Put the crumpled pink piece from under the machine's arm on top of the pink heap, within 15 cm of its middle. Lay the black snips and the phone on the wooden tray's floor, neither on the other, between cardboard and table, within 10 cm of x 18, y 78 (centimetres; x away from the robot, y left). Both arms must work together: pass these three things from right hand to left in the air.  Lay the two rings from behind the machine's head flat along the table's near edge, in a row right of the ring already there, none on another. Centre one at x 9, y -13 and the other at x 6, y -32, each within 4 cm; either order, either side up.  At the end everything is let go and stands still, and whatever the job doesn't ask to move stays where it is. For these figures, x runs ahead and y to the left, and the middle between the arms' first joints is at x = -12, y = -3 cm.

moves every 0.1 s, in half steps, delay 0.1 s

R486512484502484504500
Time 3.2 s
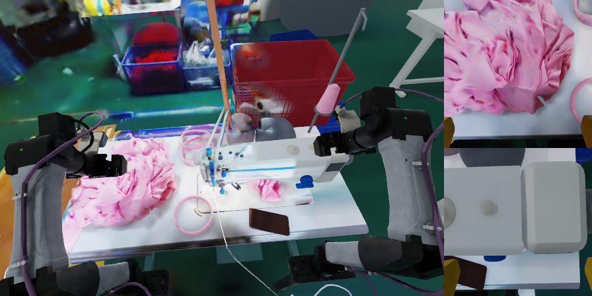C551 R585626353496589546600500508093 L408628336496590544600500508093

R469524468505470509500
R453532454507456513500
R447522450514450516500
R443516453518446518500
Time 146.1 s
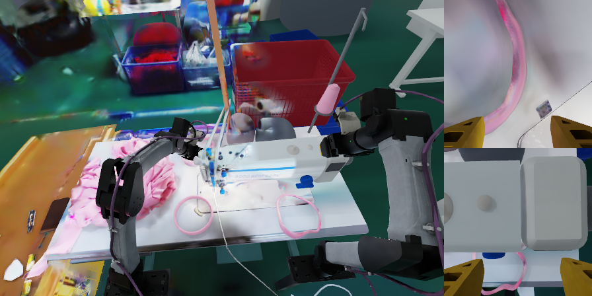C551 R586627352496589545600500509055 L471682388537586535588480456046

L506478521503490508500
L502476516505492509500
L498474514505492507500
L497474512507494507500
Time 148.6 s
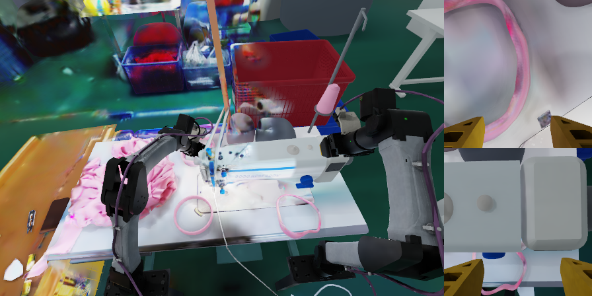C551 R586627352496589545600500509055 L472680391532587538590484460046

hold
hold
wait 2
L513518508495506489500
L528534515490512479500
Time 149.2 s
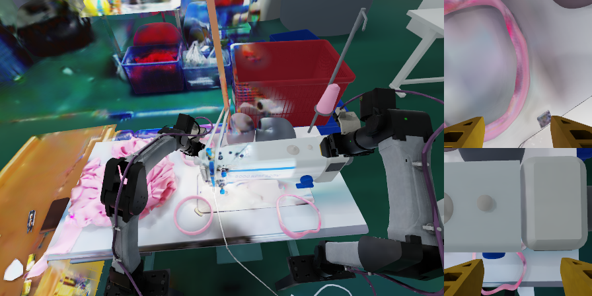C551 R586627352496589545600500509055 L472680391533586538590484460046

L536544520487516474500
L532564522483518474500
L523586513478516481500
L520590504478516483500
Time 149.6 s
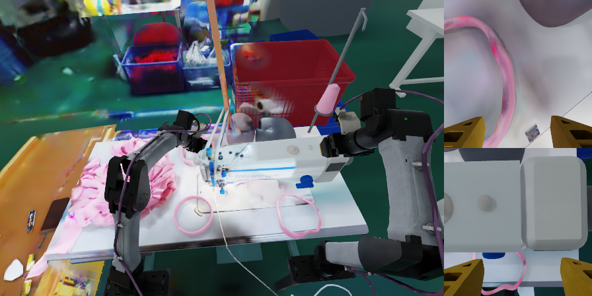C551 R586627352496589545600500509055 L477681396546582534585472455046

L518582500481514488500
L516576498483512488500
L512576497485510492500
L508576499487508492500
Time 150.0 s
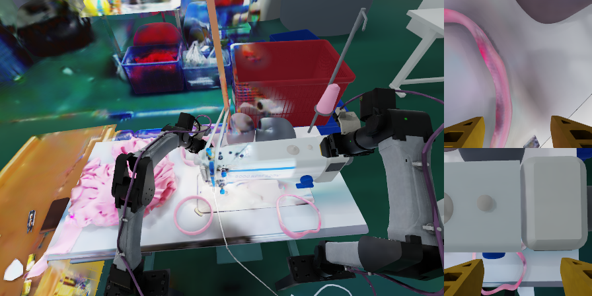C551 R586627352496589545600500509055 L480685396551581530582466453046

L506574501489508495500
L504568500491506495500
L504566504492506497500
L504564504492506497500
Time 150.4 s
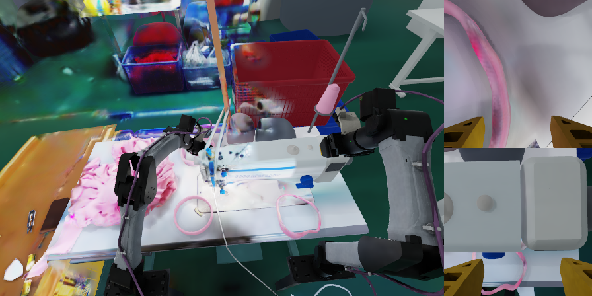C551 R586627352496589545600500509055 L480688396552581527581464453046

L502568504494506497500
L502566502494504497500
L500562502494504497500
L500562498492504499500
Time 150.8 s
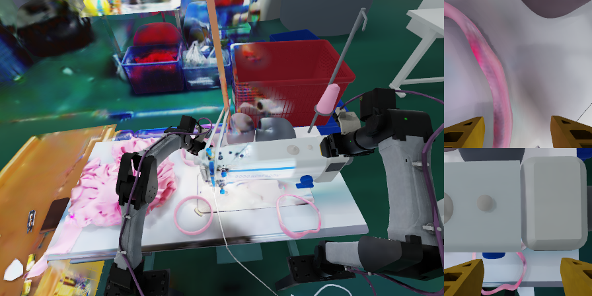C551 R586627352496589545600500509055 L481689397553580528580464452046

L499564494490504499500
L499564494490504499500
L499564494490504499500
L497558494490504499500
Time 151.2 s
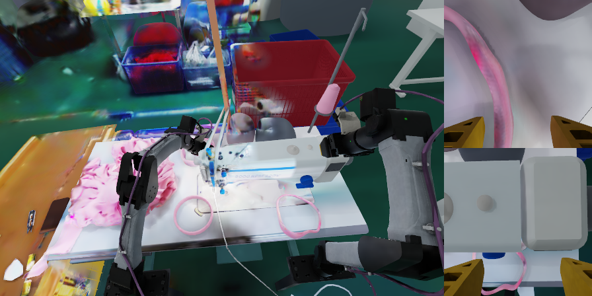C551 R586627352496589545600500509055 L481693397553580526579463452046

L497540494492502501460
L498516496496502500460
L500500498500502500473
L500498498500500500487
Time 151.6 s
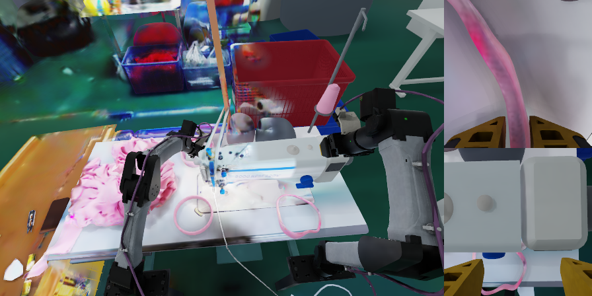C551 R586627352496589545600500509055 L481697397554581524579461452013

L500498498500500500487
L500500498500500500487
hold
hold
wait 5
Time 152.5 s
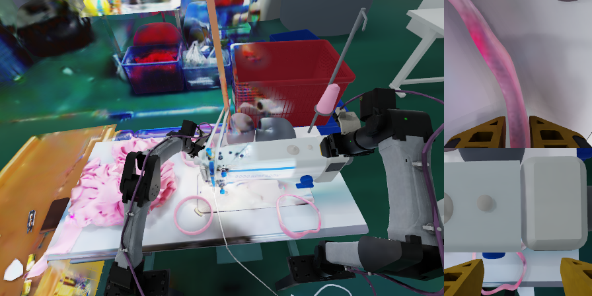C551 R586627352496589545600500509055 L481697397554581524579461452013

hold
hold
L498500498
L498500498
L496500498
L498500498
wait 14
L493452491
L488406483
L475364473500500502490
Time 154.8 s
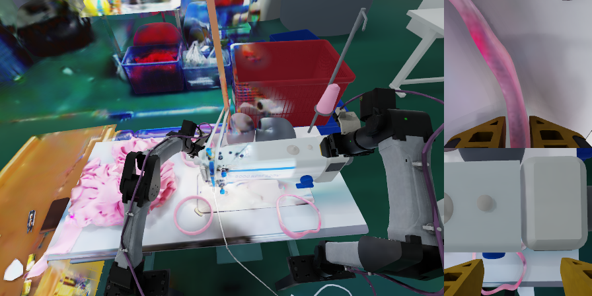C551 R586627352496589545600500509055 L480696394553582520579460454013

L465330474504502498490
L473354491510502497490
L464364484511504495490
L458378465507506495490
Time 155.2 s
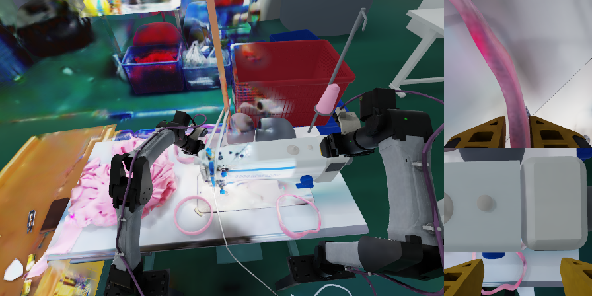C551 R586627352496589545600500509055 L474677389551584519580461454013

L458394447505506494490
L463398437507506493490
L482422450507506491490
L492444445505506491490
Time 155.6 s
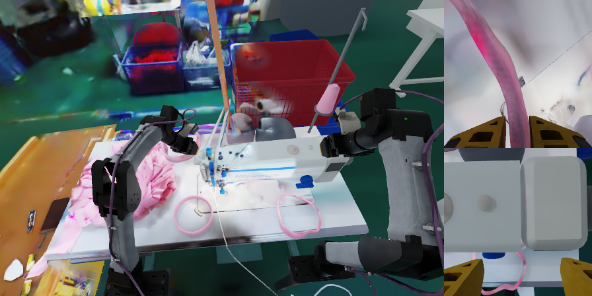C551 R586627352496589545600500509055 L466666380550584519581462455013

L495460441505504489490
L492468427505502489490
L494458431512500487490
L499452439518498486490
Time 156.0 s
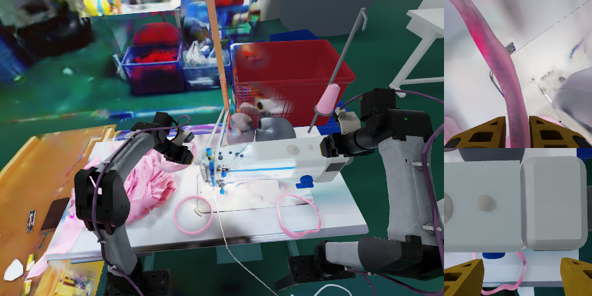C551 R586627352496589545600500509055 L463666365549586514581461457013

L502456446520496484490
L502466446518494484490
L504472448518494486490
L506474448518492486490
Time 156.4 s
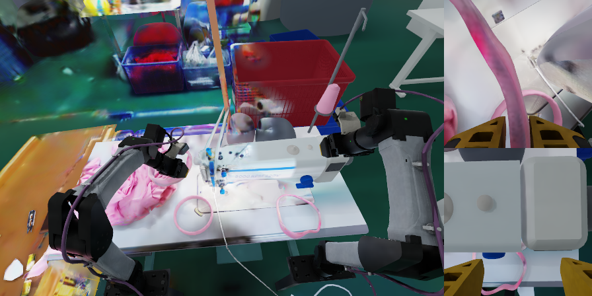C551 R586627352496589545600500509055 L460665349550585517582461458013

L508476451518492486490
L510478449516492486490
L512480449516492486490
L516484447515494488490
